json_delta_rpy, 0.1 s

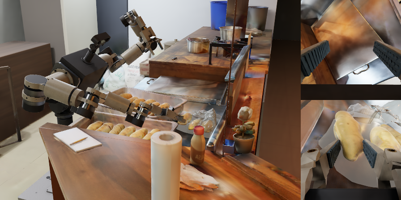R 663 -50 29, 38 76 -53, 92 -31 22, 42. L 357 462 295, 54 3 -84, -50 -79 -35, 76. Camera 1081 -1675 763, -32 88 -34, 94 34 0

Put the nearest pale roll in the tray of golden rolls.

{"right": {"position": {"x": 0.8, "y": -4.6, "z": 0.0}, "rotation": {"roll": -0.4, "pitch": 0.0, "yaw": -0.9}, "grip": 0.51}}
